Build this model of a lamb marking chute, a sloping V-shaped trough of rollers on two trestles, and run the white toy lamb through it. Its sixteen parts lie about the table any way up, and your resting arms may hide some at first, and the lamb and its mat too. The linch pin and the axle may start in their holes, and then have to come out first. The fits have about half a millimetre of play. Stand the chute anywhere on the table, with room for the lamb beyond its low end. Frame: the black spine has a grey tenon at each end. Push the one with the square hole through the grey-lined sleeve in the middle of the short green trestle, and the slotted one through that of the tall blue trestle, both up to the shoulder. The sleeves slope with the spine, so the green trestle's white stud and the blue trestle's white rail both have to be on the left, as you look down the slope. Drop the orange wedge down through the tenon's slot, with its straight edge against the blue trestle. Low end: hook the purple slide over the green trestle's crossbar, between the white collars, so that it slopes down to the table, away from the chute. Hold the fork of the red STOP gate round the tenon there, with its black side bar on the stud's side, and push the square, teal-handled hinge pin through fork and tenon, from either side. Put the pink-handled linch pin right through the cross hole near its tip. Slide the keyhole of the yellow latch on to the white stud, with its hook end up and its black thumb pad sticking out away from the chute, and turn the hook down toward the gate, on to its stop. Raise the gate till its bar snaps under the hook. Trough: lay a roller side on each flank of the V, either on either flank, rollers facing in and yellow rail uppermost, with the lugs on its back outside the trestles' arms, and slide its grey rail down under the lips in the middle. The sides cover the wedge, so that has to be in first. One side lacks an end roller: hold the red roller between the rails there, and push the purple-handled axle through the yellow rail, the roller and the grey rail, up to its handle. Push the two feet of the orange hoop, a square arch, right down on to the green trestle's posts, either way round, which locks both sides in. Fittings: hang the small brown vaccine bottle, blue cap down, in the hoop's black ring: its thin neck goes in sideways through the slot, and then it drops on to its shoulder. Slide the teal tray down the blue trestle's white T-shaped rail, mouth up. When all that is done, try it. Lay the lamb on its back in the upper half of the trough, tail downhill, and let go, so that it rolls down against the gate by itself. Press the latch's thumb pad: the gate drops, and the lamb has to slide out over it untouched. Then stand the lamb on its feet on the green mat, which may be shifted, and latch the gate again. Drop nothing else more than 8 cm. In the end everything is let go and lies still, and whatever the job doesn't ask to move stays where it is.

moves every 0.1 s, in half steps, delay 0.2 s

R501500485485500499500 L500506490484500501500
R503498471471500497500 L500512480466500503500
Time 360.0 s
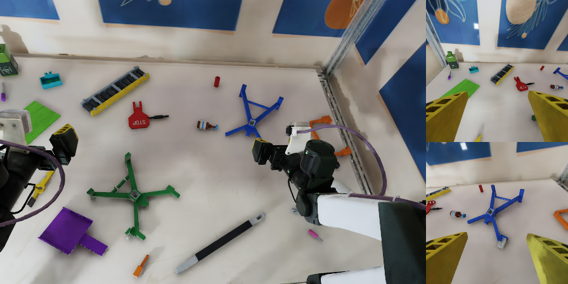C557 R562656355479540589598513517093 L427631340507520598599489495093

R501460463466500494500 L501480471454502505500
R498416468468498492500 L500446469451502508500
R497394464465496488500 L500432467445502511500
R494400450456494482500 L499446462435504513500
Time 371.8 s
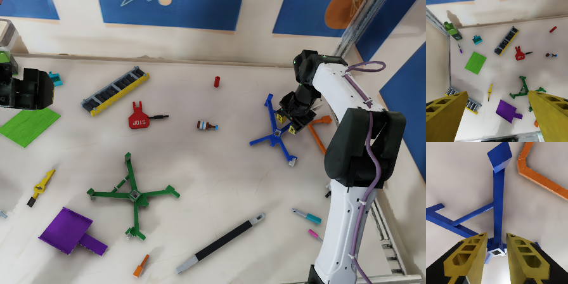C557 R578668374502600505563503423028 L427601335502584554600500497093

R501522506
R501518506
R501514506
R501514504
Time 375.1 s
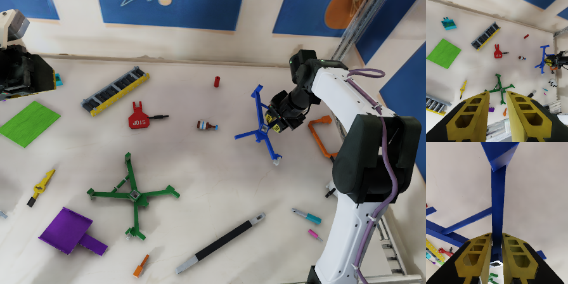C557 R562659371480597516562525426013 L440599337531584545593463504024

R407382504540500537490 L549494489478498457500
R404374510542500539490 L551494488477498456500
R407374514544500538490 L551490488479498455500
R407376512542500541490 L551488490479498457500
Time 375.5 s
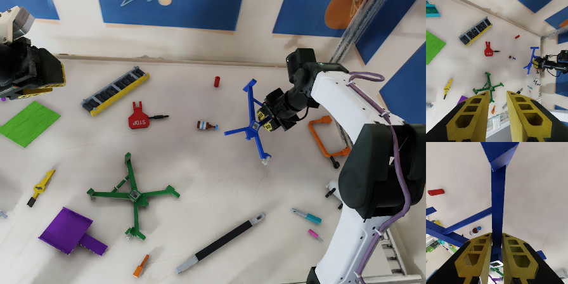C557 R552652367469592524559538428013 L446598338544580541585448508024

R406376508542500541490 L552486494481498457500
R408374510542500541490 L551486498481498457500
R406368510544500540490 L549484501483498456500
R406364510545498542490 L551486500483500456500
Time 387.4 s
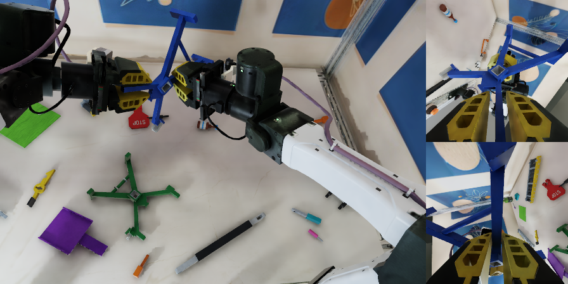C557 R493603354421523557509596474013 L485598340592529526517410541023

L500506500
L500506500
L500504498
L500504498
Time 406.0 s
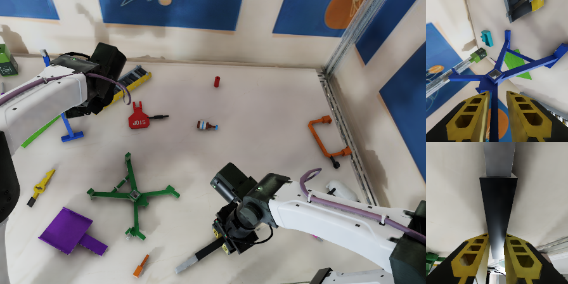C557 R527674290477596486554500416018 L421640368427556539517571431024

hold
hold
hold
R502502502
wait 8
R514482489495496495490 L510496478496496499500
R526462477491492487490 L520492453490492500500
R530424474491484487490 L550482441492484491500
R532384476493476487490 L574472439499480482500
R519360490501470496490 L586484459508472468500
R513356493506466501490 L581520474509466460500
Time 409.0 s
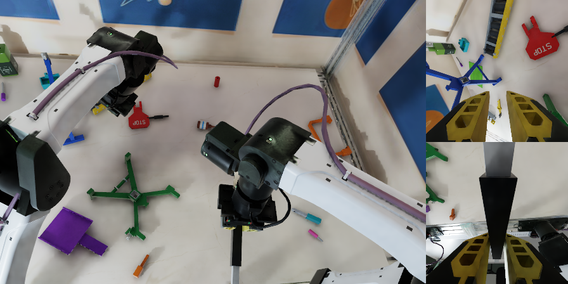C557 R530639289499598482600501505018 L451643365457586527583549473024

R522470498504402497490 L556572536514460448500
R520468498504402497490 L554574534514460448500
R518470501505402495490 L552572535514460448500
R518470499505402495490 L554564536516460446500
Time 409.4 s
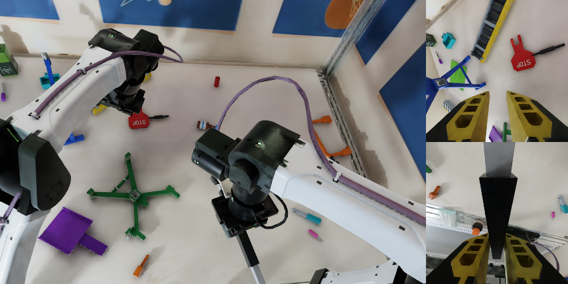C557 R531639288508599486588500548018 L458649367471591528594533491024

R515472503506402497490 L555548540520460445500
R513474506506402497490 L553536543522462445500
R510488508508404498490 L541534531518468456500
R505502507508404500490 L529532523514476465500
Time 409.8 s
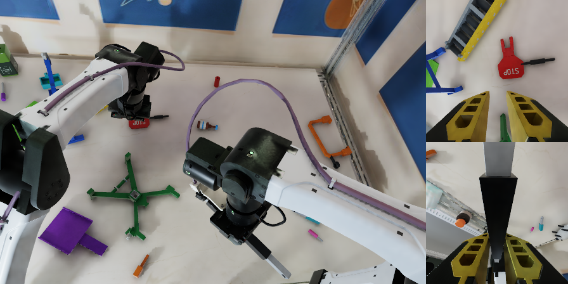C557 R532639288514599493558497581018 L463660369483595528598515509024

R509536504506412499490 L520518521510484476500
R509558502506418501490 L516504521508490480500
R509556502504442501490 L513494524509492484500
R503542504503462504490 L510494520508494486500
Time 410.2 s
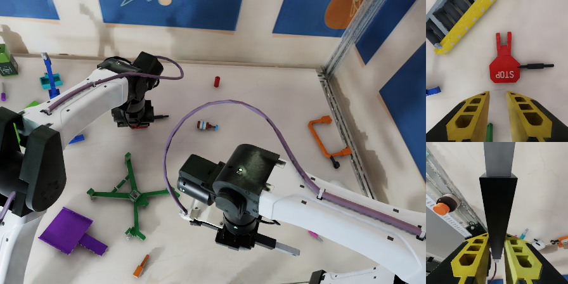C557 R534648287521598499520497598018 L465665369489595529598506518024

R492528510506474509490 L509496517506494487500
R490528510506476509490 L507496515504496489500
R490540510503476506490 L506496511504496491500
R492548510503476504490 L505496507503498493500
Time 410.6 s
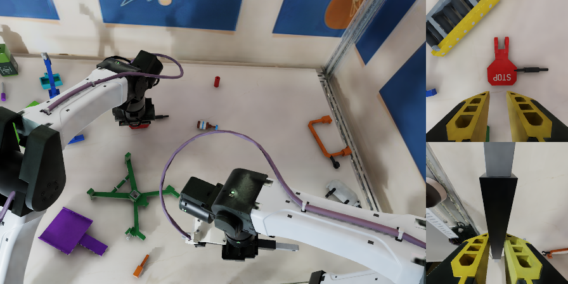C557 R536658286523597501505498600018 L466665370492595531598502520024

R494552509502478502490 L505498505
R493550507500480502490
R499540504500486500490
R502532502498490498490
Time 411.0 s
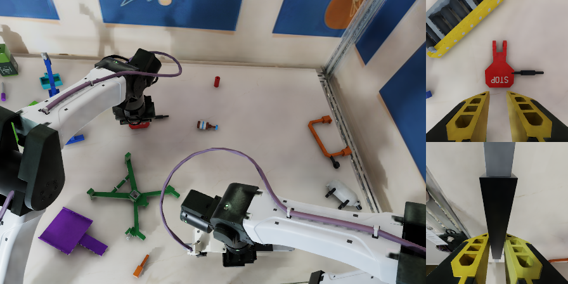C557 R538669285525597501497499600018 L467665372494595532598499521024

R501516504500492498490
R497500507500492500490
R493490507500494502490
R493488507500494502490
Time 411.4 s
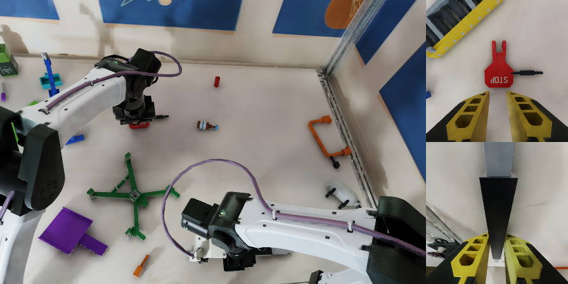C557 R539673284527596501496501600018 L467665372494595532598499521024

R493488507500494502490
R493488507500494502490
R495488507
R495488505
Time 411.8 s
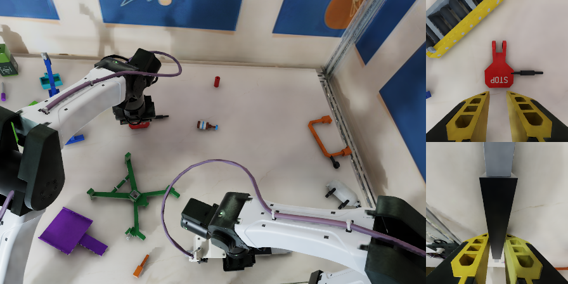C557 R539674284527596501494501600018 L467665372494595532598499521024

R495488505
R497488505
R500490502
R504494499
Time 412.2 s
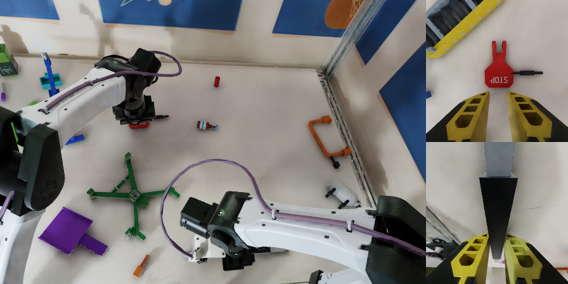C557 R538673285526597502492500600018 L467665372494595532598499521024

R506494497
R506496497
R504496497
hold
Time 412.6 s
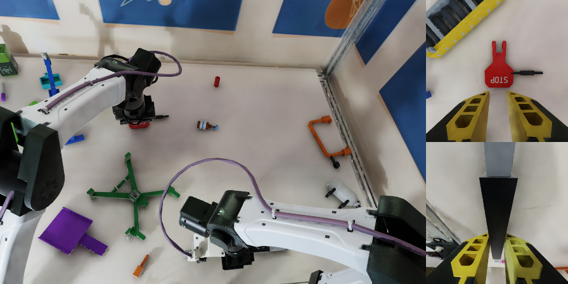C557 R538673285526596502492501600018 L467665372494595532598499521024

hold
hold
hold
hold
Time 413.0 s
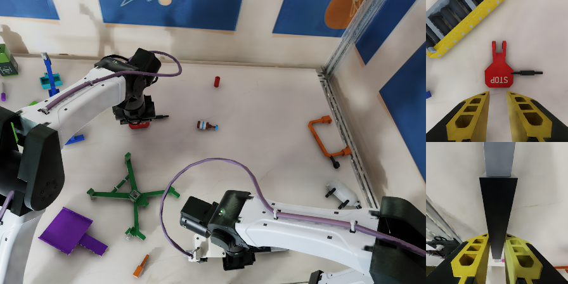C557 R538672285526596502492500600018 L467665372494595532598499521024

R498504502
R496510503502502502490
R498512500
R500514500500502500490
R500514500
R500514500
R500514498
R500514498
R500514498
R500514498
R502514498
R502512498
R502508500
R500504500
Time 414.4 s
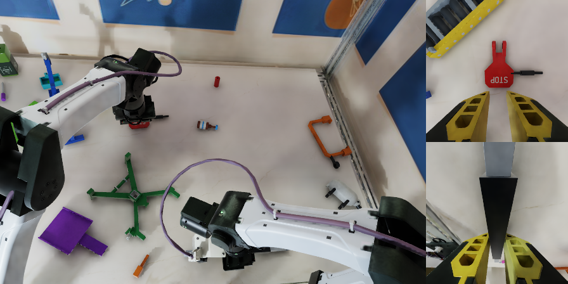C557 R538673285526596502492500600018 L467665372494595532598499521024

hold
hold
R500502498500500500517
R500502498500500500517
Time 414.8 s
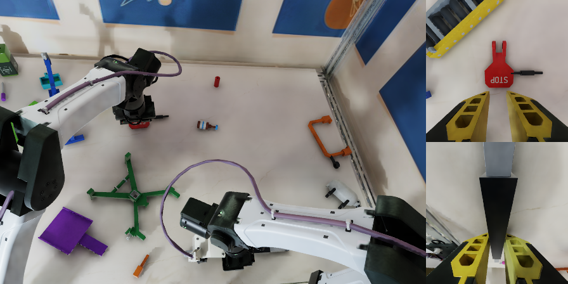C557 R538674285526596502493500600018 L467665372494595532598499521024

R500502498500500500513
hold
hold
hold
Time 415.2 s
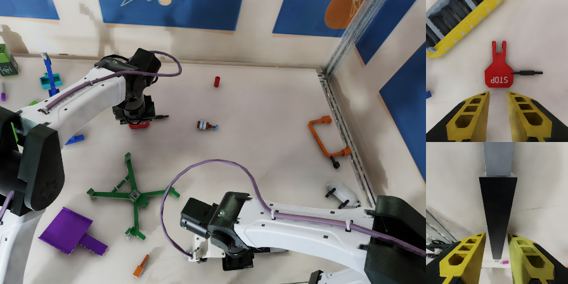C557 R538674285526596502493500600033 L467665372494595532598499521024

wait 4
L500500498500500500540
L500500498500500500540
L500500498500500500539
L500500500500500500520
L500500500500500500510
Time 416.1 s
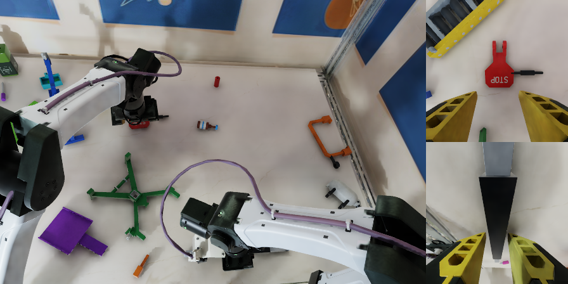C557 R538674285526596502493500600033 L466665371494595532598499521073

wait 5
L501516506
L502528512
L503536516502502500500
L503536518
L503542516
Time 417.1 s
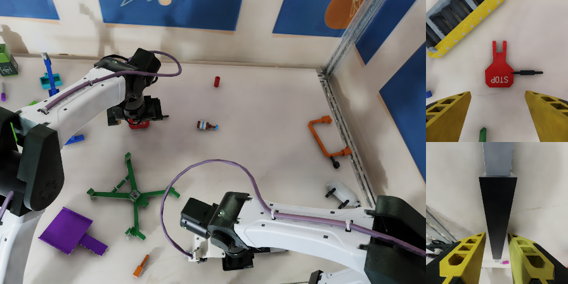C557 R538674285526596502493500600033 L466665372494594532598499521083

L503546516
L503548514
L502552512
L500558512
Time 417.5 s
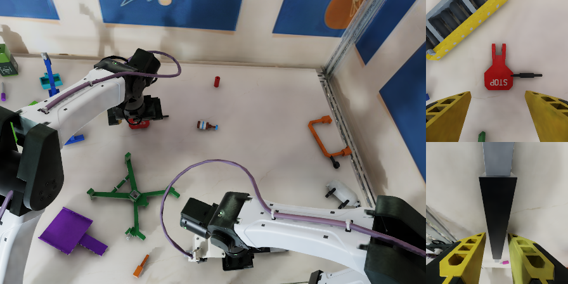C557 R538674285526596502493500600033 L467665373495594534598497521083

L500560510494502503500
L500564508494502503500
L500566508493502503500
L500558508494502503500
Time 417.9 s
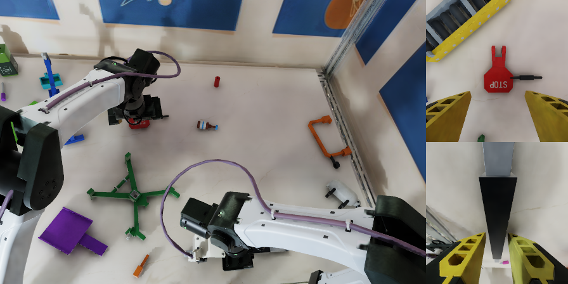C557 R538674285526596502493500600033 L466666374495594534598497521083

L502554508494502503500
L502548508
L502546508
L502546508
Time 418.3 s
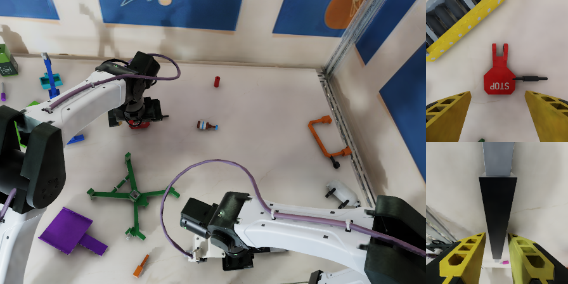C557 R538674285526596502493500600033 L466668374495594534598498522083

L502546508
L501540506
L501522506
L503502507
L503500506
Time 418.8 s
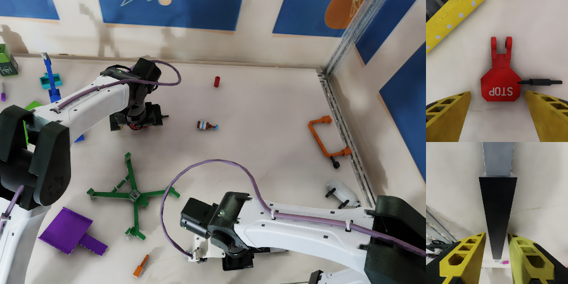C557 R538674285526596502493500600033 L466674374494595532598499521083

L503500504
L503500504
hold
hold
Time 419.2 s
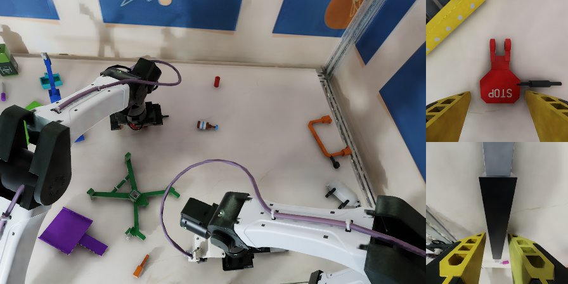C557 R538674285526596502493500600033 L466674374494595532598499521083

L502500500500500498464
L502500498500500498464
L502500498500500498482
L502500498500500498489
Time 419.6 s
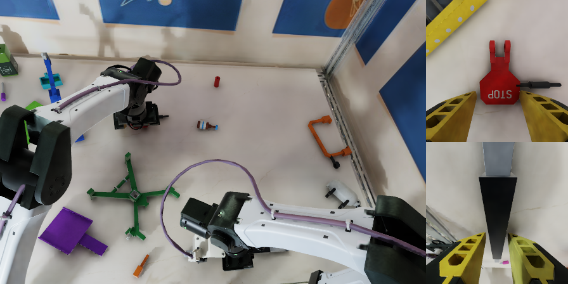C557 R538674285526596502493500600033 L466674375494594532598500521059

L502500498500500498489
L502500498500500498489
hold
L501500496
L501502496
L501502496
L501500496
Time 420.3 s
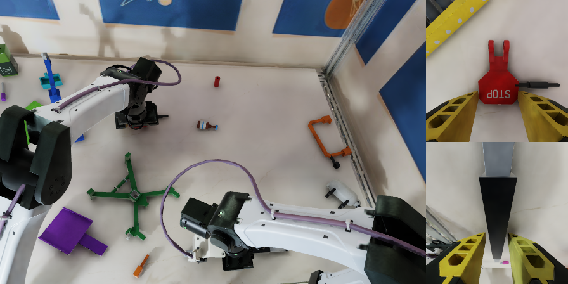C557 R538674285526596502493500600033 L466674375494594533598499521059

L499500496
L501500496
L501500496
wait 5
R506480497499502496500
R509458492497504493500
R513434502502516498500
R515412513507526505500
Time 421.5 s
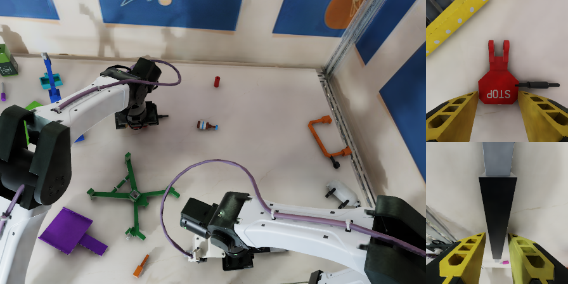C557 R539673285527596502494500600033 L466674375494594533598499521059

R521404526513536514500 L503488485496498501490
R529402533516542519500 L509478474494496503490
R534414530516540517500 L531466459494496501490
R534422526515538515500 L550454443496496501490
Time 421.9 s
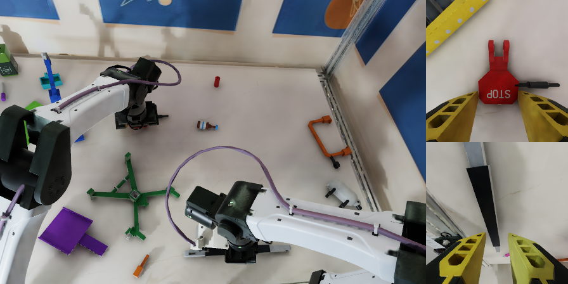C557 R540664289521598503510495599033 L466674375494594533598499521059

R526436519512530512500 L555450445
R524440518511526512500 L562446441500500500490
R522442520511526512500 L559440448
R523438522513528514500 L557438446506498499490
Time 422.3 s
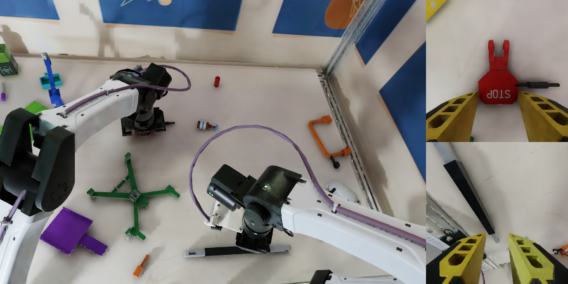C557 R544658292515599506527490596033 L474672366494596528598500521059

R515446515511520512500 L542442463508498498490
R518440519513524516500 L537444468510500498490
R525434526516532517500 L531448472510500500490
R531424533519540523500 L532450465508498500490
